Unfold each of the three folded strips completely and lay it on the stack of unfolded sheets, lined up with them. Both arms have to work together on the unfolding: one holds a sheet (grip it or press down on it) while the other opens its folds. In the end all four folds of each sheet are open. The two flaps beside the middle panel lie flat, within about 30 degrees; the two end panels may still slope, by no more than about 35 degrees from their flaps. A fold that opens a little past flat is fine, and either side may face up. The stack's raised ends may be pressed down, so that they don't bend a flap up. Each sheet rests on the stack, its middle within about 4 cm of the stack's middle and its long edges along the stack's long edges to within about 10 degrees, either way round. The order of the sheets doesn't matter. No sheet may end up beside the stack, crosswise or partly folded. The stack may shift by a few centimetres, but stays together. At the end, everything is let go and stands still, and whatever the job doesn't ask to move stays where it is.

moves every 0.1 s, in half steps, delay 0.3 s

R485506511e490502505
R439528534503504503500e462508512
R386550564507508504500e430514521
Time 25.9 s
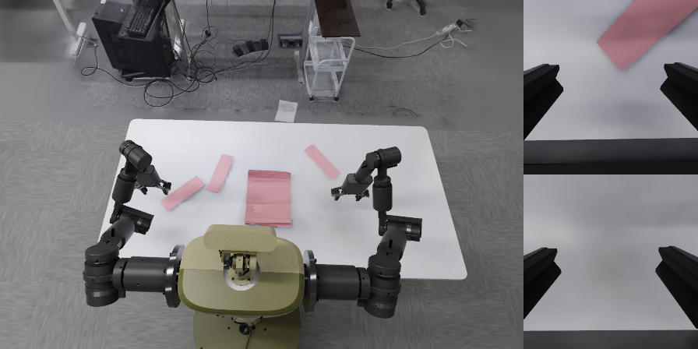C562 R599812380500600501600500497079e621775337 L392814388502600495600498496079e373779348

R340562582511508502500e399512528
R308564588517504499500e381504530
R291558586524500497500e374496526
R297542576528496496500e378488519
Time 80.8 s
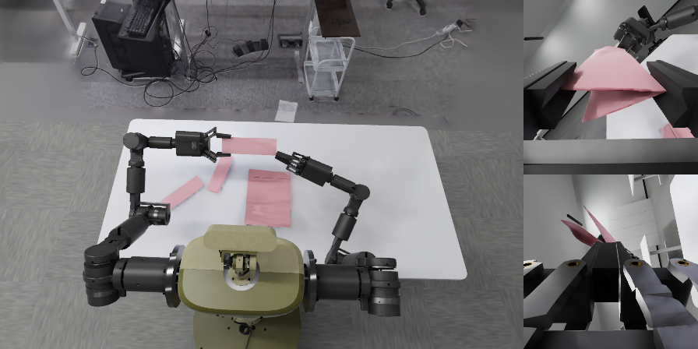C562 R521756404409491542482597482000e577800314 L477752411600500496497571429058e390779350

R510500498510490495500
R522500496519482490500
R521498497515486492500
R509498511511488494530
R501498523512488495530
R500494527512488495526
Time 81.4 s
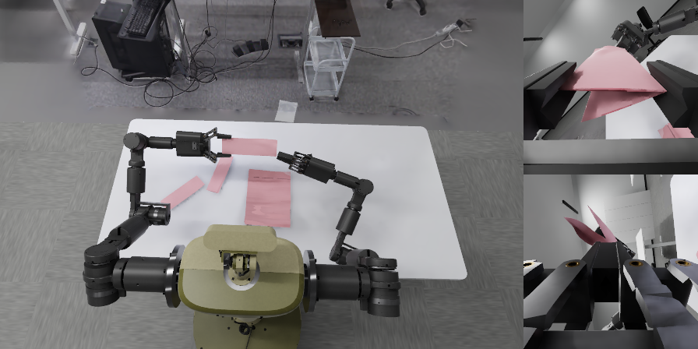C562 R524756403406492533488599490000e582798320 L478752410600501495496571429058e390779350

R501496523510488495507
R501496523510488495500
R501496525511488494500
R500494527514488494500
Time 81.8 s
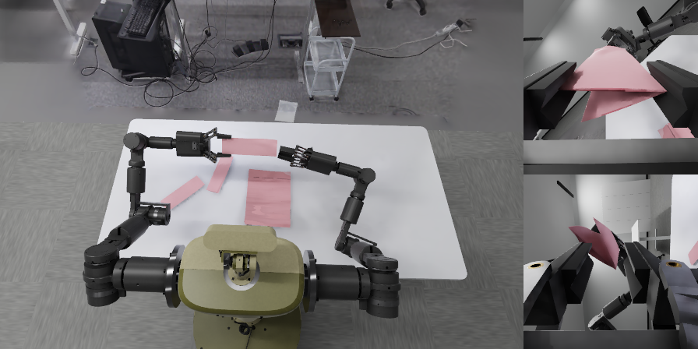C562 R524756408403493523492600497029e587792329 L478752410600501495496571429058e390779350

R500494524511488494500
R500496524510488495500
R501496525512488495500
R501496525511488494500
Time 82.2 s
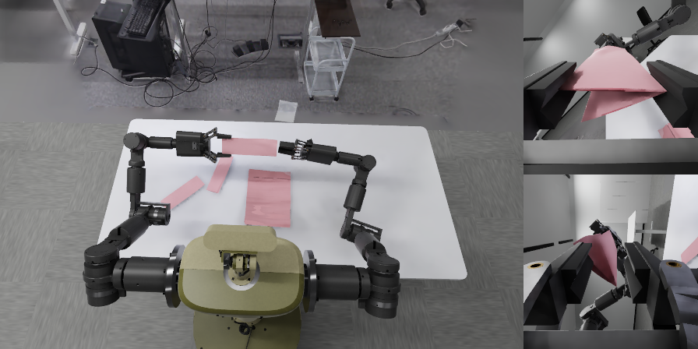C562 R524755413401496514496600506029e591783339 L478752410600501495496571429058e390779350

R501496523510490495500
R488496513506494497500
R476496505
R475500501
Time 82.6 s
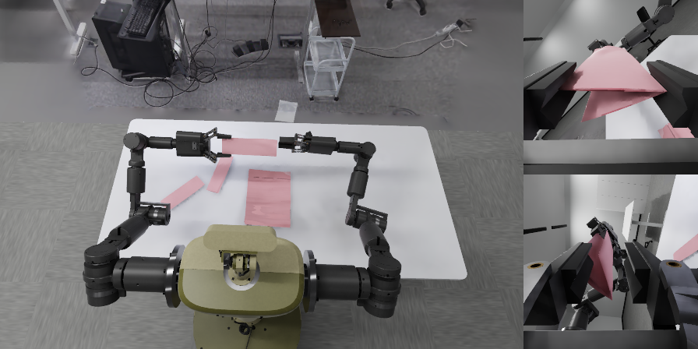C562 R524754418400498506499599514029e593774347 L478752410600501495496571429058e390779350

R473500500
R475500501
R480500501
R490504493492500500500
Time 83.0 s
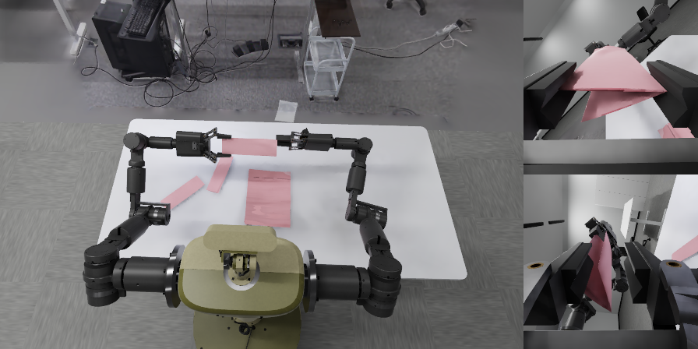C562 R519754419400499505500599515029e592771349 L478752410600501495496571429058e390779350

R492508488483500501500
R492512488483500501500
R495508490489500501500
R497506492492500500500
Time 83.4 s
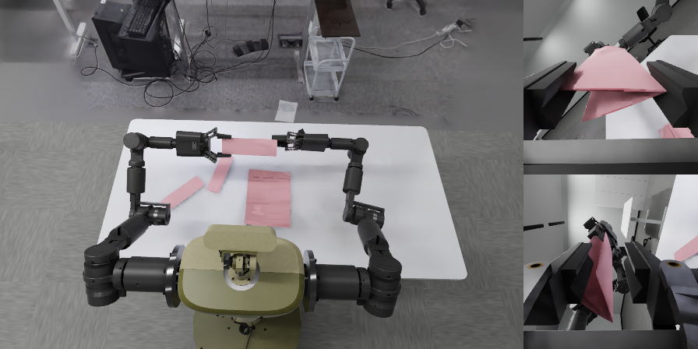C562 R516755418400499505500600508029e590773348 L478752410600501495496571429058e390779350

R497508492489500501500
R495508493489500501500
R495506493492500500500
R495506493492500500500
